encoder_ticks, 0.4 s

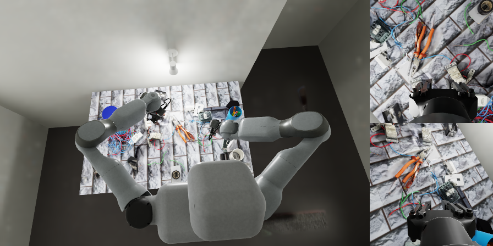R joints 54 47 -117 120 88 -28 16, 446 -132 154, 38 21 -90, 87 -42 27, 29. L joints 140 54 -85 -86 -14 1 62, 493 180 161, -5 -7 -100, -75 66 0, 38. Camera 53 41 1354, 33 -1 -94, -7 -100 -1
2662,2582,713,3413,3054,1731,2236,29,3640,2666,1076,1066,1885,2062,2758,38

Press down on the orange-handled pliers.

2390,2572,762,3402,3075,2052,2436,30,3727,2811,1086,1178,1955,1994,2705,39
